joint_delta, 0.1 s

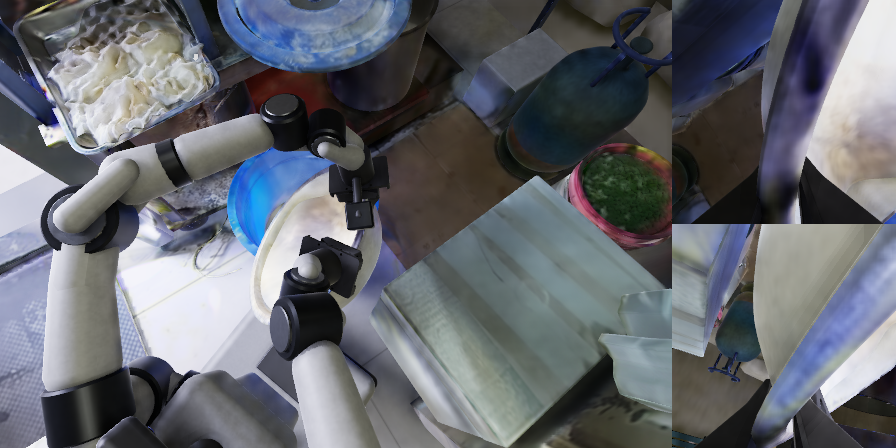R joints -137 39 -90 -114 -14 -30 -63, 346 6 750, 62 -17 -77, -11 95 -30, 13. L joints -101 42 -77 -79 30 -25 -81, 447 42 724, -6 -34 -94, -61 76 -23, 14. Camera 216 -51 1324, 26 19 -95, 58 -81 0

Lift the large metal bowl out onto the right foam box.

R500501504503504489500487 L514511488491517502503486
